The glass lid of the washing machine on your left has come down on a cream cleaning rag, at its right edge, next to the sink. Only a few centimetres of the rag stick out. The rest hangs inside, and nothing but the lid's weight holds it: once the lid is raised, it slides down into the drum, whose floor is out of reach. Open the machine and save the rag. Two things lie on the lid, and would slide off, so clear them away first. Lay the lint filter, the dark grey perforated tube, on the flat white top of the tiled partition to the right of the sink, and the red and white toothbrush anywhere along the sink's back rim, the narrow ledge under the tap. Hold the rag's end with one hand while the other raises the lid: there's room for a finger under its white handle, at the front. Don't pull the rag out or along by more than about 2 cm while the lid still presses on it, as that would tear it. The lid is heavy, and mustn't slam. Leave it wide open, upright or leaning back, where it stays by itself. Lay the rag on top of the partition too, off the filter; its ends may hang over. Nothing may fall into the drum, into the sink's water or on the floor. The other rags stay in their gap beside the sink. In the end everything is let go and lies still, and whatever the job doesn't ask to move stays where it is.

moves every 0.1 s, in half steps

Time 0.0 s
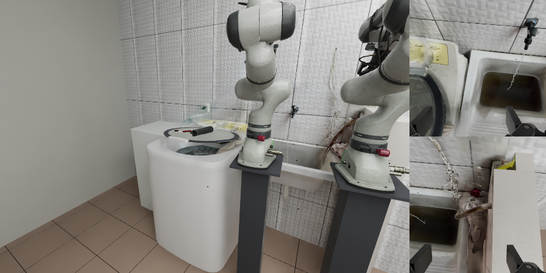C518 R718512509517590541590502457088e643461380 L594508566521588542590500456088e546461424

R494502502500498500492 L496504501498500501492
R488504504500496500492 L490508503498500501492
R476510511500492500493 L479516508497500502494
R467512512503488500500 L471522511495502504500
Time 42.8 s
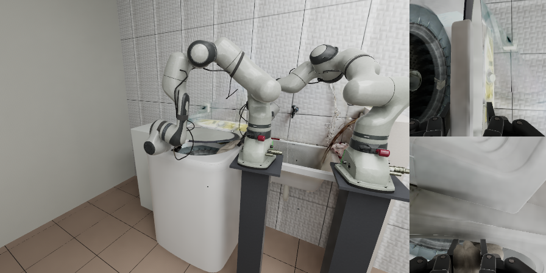C518 R558616563440579514478500403029e658488511 L465597544534517593509402515044e496478479

R499498498500500500472
R499498498500500500472
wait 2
L501494502
L501490502
L502478503
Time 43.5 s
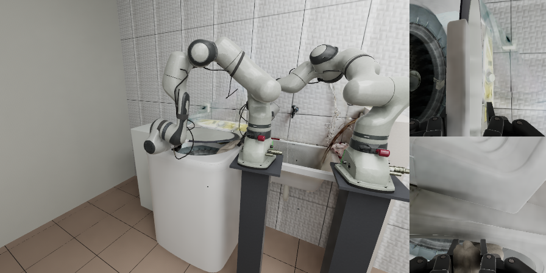C518 R558616563440579514478500403029e658488511 L465596544534517593510402515044e497477479

L504472505
L506456508497498502500
L507446510495496504500
L511416514495496504500
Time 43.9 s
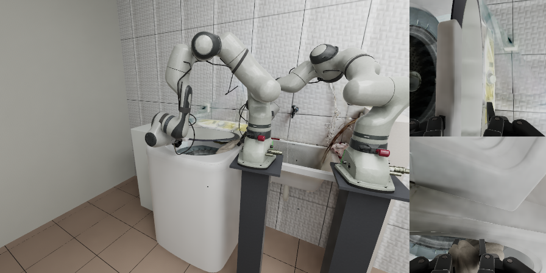C518 R557615562440579513478500402025e658487511 L466589545532522592512403519044e503468480

R505502504500500500474 L513402518497498502500
R506504505500500500477 L517396523494498505500
R502502503500500500477 L519394529495496506500
R501502502500500500477 L522392533495496506500
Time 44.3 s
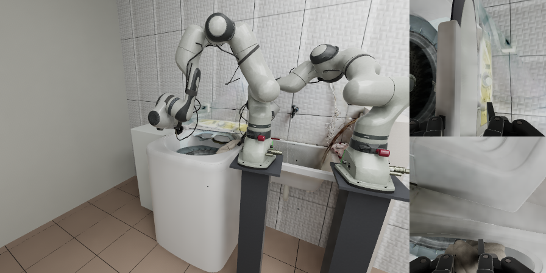C518 R558615563440579513478500402023e658487511 L468571549528530591517405526044e518452483

L523394535496496505500
L527396540494496505500
L530392545494496505500
L534390552493496508500
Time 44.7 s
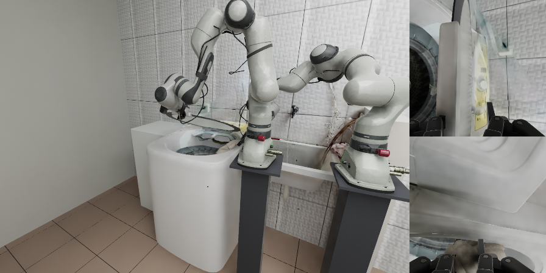C518 R558615563440579513478500402023e658487511 L473552556523539589522409534044e540440485

L535394554495496506500
L535404554494496505500
L537406557495498504500
L541408562495498506500
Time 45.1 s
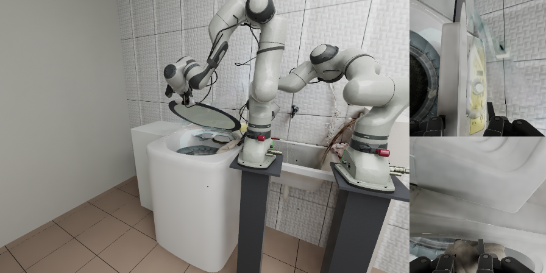C518 R558615563440579513478500402023e658487511 L478535565518547586526413542044e562435485

L543406568495498506500
L546406573495498506500
L549410576494498505500e578506477
L546422573495498504500e561508475
